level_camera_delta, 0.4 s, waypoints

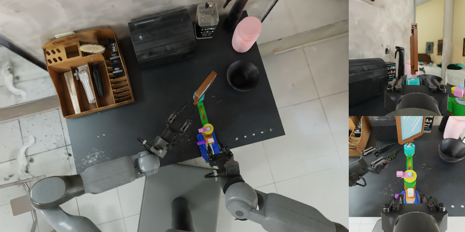R 163 1004 5, -14 83 54, 97 0 26, 37. L 71 992 158, 59 -2 81, 81 -2 -59, 37. Camera 1150, 1 99 12, 100 -1 0

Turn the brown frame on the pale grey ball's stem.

R500500500500500500499 L541502551495505502501
